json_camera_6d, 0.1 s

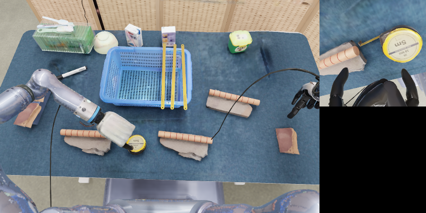R 463 11 778, -56 43 71, 54 -46 71, 90, tips -37 79 129, -49 152 135, -46 76 90, -56 72 72, -63 75 50. L -143 110 783, -24 57 78, 84 52 -12, 89, tips 30 77 130, 44 152 136, 39 78 83, 46 78 64, 56 80 46. Camera 826, -2 -46 -89
{"right": {"position": [0.463, 0.011, 0.778], "rotation": [-0.632, -0.774, -0.026, 0.537, -0.463, 0.706], "gripper": 0.090, "thumb": [-0.037, 0.079, 0.129], "index": [-0.049, 0.152, 0.135], "middle": [-0.046, 0.076, 0.090], "ring": [-0.056, 0.072, 0.072], "little": [-0.063, 0.075, 0.050]}, "left": {"position": [-0.143, 0.110, 0.783], "rotation": [0.480, -0.631, 0.609, 0.844, 0.522, -0.123], "gripper": 0.089, "thumb": [0.030, 0.077, 0.130], "index": [0.044, 0.152, 0.136], "middle": [0.039, 0.078, 0.083], "ring": [0.046, 0.078, 0.064], "little": [0.056, 0.080, 0.046]}}

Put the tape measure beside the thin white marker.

{"right": {"position": [0.464, 0.011, 0.778], "rotation": [-0.631, -0.775, -0.026, 0.538, -0.462, 0.705], "gripper": 0.096, "thumb": [-0.037, 0.079, 0.129], "index": [-0.049, 0.152, 0.135], "middle": [-0.046, 0.076, 0.090], "ring": [-0.056, 0.072, 0.072], "little": [-0.063, 0.075, 0.050]}, "left": {"position": [-0.114, 0.116, 0.786], "rotation": [0.233, -0.738, 0.633, 0.968, 0.238, -0.079], "gripper": 0.096, "thumb": [0.030, 0.078, 0.130], "index": [0.044, 0.151, 0.136], "middle": [0.039, 0.078, 0.083], "ring": [0.046, 0.078, 0.064], "little": [0.056, 0.080, 0.046]}}
